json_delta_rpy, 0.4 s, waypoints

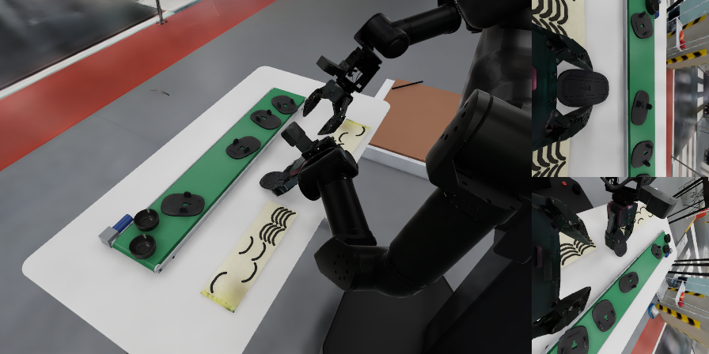R 414 -195 104, 41 49 -77, 77 -64 0, 96. L 436 -26 11, 66 -4 -75, -5 -100 0, 80. Camera 113 645 799, 33 -62 -72, -88 -47 0

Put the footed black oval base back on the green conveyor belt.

{"right": {"position": {"x": 0.1, "y": 0.0, "z": 0.0}}, "left": {"position": {"x": 0.9, "y": 0.3, "z": 0.2}, "rotation": {"roll": 0.0, "pitch": -0.2, "yaw": 0.1}, "grip": 0.72}}
